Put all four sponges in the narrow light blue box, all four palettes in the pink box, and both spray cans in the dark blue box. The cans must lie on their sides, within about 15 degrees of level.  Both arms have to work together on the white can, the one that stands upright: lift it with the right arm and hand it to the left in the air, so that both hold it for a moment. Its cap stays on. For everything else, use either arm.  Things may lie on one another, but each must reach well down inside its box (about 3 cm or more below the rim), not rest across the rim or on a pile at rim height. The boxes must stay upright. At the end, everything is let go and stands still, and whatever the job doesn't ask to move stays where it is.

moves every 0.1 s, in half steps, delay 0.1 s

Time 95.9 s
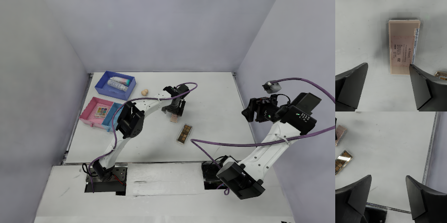C559 R595638341481558579597500524061 L511706373502595533596507472073

L551462533522500477500
L553454533522500477500
L551452535522500477500
L549452532520500477500
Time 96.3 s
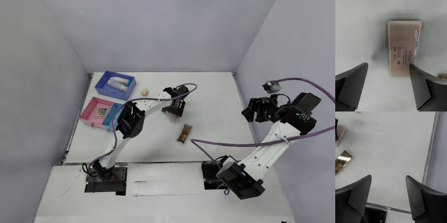C559 R595638341481558579597500524061 L511708373502594533596507472073

L549452532520500477500
L551452533520500477500
L548452530520500479500
L542454527517500481500
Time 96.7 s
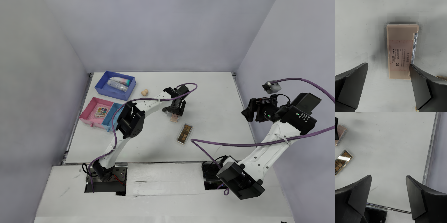C559 R595638341481558579597500524061 L512707374504594535596506473073

L535456522515500484500
L525460518512500488500
L516464513509500491500
L505474507505500495500
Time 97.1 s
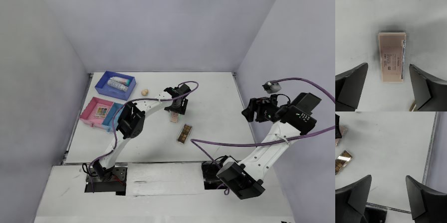C559 R595638341481558579597500524061 L517705376510591539596502473073

L500482502
L498492500
hold
L494506499
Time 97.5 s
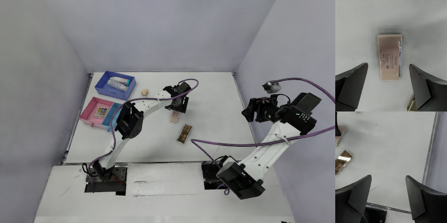C559 R595638341481558579597500524061 L518701377512590542596500473073

L494506497
L494506497
L496506497
L496506497
L496506497
L496506497
L496506497
L498504498
L498504498
L498504500
hold
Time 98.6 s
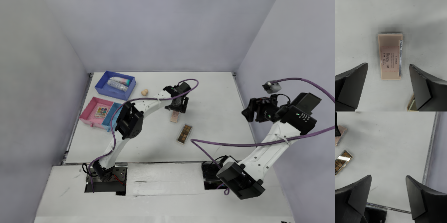C559 R595638341481558579597500524061 L517701377511590541596500473073

hold
L501508496
L499514492500498500500
L499516492
L495522491
L498520489500496500500
L499516492
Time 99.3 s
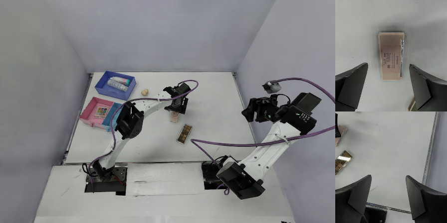C559 R595638341481558579597500524061 L516704376510591540596501473073

L503512492
L503514494504496499500
L501514494
L503512496
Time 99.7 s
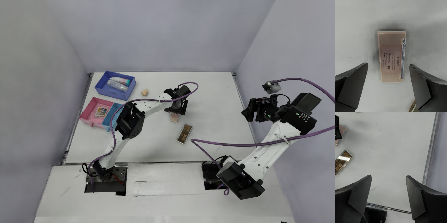C559 R595638341481558579597500524061 L516706375509591540597501474073

L502512498
L502510500
L500514500
L500518498
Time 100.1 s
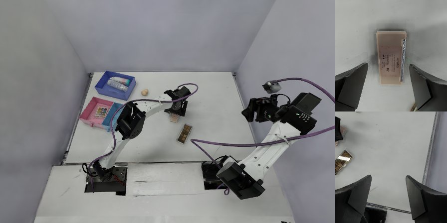C559 R595638341481558579597500524061 L516708375509591540597502474073

L500518498
L500520498
L502520500
L502520498
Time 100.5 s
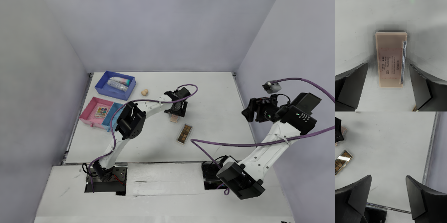C559 R595638341481558579597500524061 L516710375510591541597501474073

L500524498
L499530496
L497530495
L497534495
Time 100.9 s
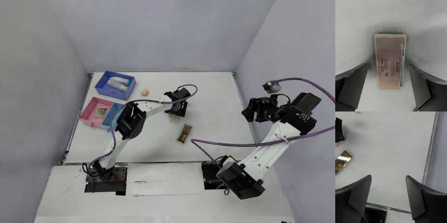C559 R595638341481558579597500524061 L517711375510590542597501475073

L497538495
L497540493
L500500500500500500500
L500500500
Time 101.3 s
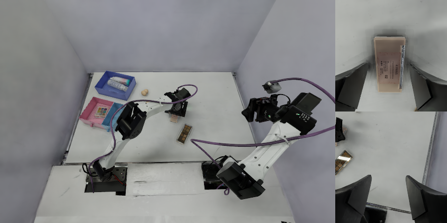C559 R595638341481558579597500524061 L517711376511589544597501475073

hold
hold
L500504498500500500460
L500506498500500500460
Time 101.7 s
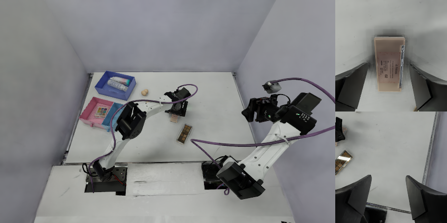C559 R595638341481558579597500524061 L517710376511589544597501475067

L500506498500500500460
L500506498500500500460
L500506498500500500460
L498506498500500500460
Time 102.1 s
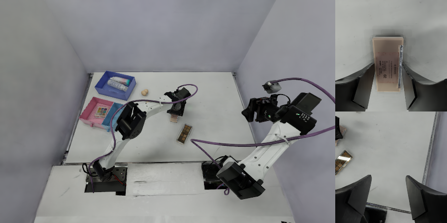C559 R595638341481558579597500524061 L517710376511589544597501475046

L500506498
L500506498
L498506498
L498506500
L498506500
L498506498
L498506500
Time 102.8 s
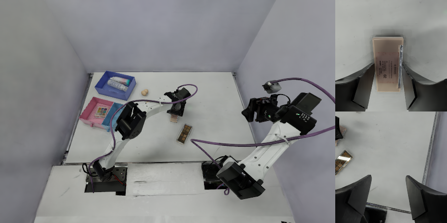C559 R595638341481558579597500524061 L517710376511589544597501475046

L500504500
L498478500
L498450498
L484412497498496502490
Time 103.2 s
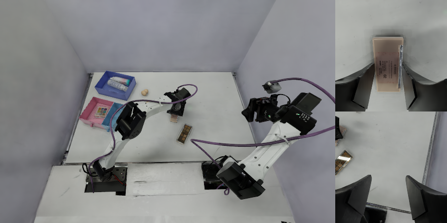C559 R595638341481558579597500524061 L517710376511589544597501475046

L472376497500490500490
L439356498502478498490
L408348491503468496490
L417376497505470497490
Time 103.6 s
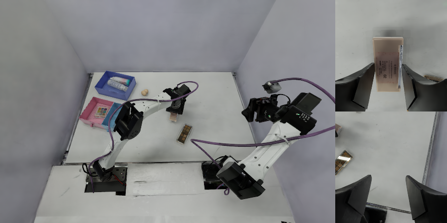C559 R595638341481558579597500524061 L515700374509590542597501478046

L397390499502464500490
L385410496499460504490
L369416485495456507490
L355400481495452505490
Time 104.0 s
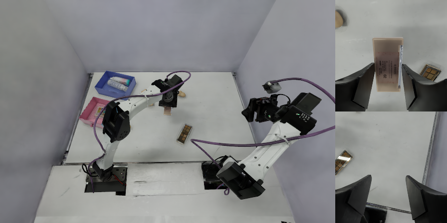C559 R595638341481558579597500524061 L502685375504589545600499493046

L359388485499452504490
L363392482500454502490
L376418480499458504490
L386436477497460506490
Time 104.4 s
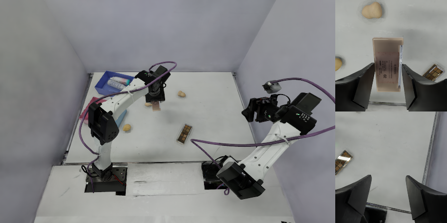C559 R595638341481558579597500524061 L484671374495589545599498515046

L390458478497462506490
L388472478497462506490
L384482477497462506490
L385480481499462504490
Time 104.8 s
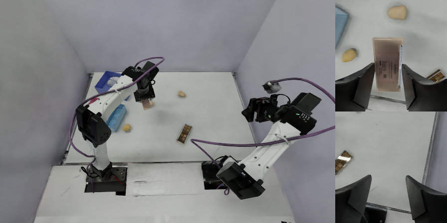C559 R595638341481558579597500524061 L470667372486590542595500532046

L389478484502462502490
L393480485502462502490
L393482483501462504490
L395482483501462504490
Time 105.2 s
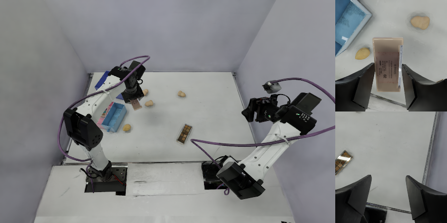C559 R595638341481558579597500524061 L454666371479590539588500548046

L393484483499464504490
L394484481499464504490
L392484480499464504490
L394484477499464504490
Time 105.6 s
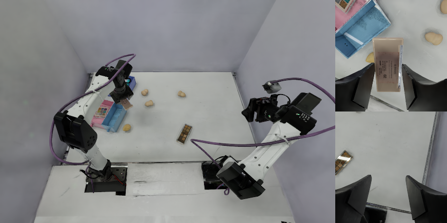C559 R595638341481558579597500524061 L440666370473590535578499563046

L396484477499464504490
L397484475499464504490
L397486475499464506490
L397486475497464506490
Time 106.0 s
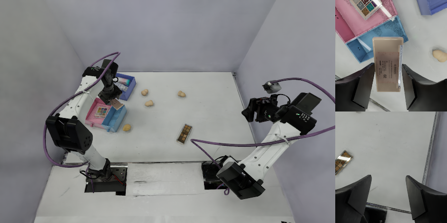C559 R595638341481558579597500524061 L425665369467590530566499575046

L399486475497464506490
L399486473497464504490
L399488473497466504490
L401492474497466504490
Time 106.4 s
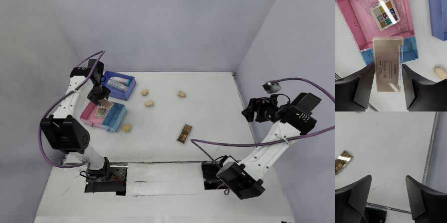C559 R595638341481558579597500524061 L411665368462589524551499586046

L405504476497466504490
L410516479497468504490
L422538483497472504490
L431556489497476504490
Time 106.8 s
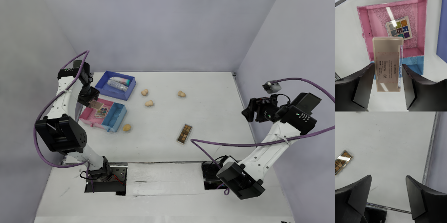C559 R595638341481558579597500524061 L397667365459590517537499593046

L450566496497482504490
L461566502499486504490
L472564508501492504490
L476564508501494504490
